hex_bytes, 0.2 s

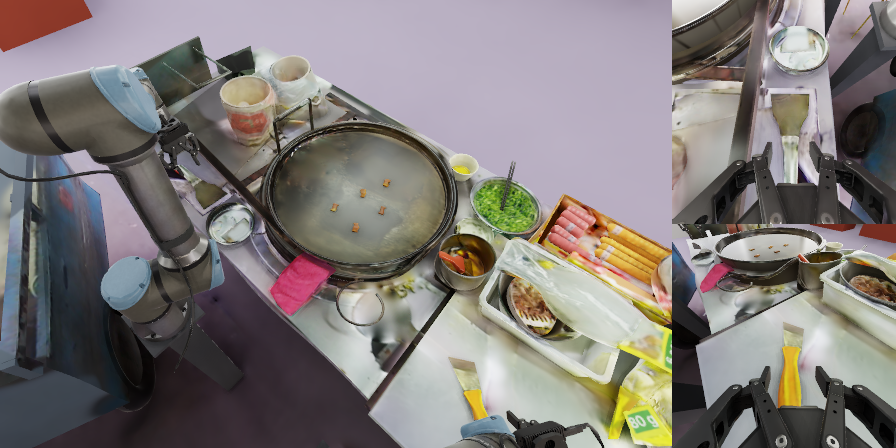R 334 871 92, -16 75 65, 97 1 23, 70. L -484 891 833, 26 94 -23, -68 0 -74, 59. Camera 938, 0 83 56, 100 0 0

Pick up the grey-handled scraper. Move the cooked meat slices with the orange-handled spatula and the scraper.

8008008008008008003277D38038357F17F8826539
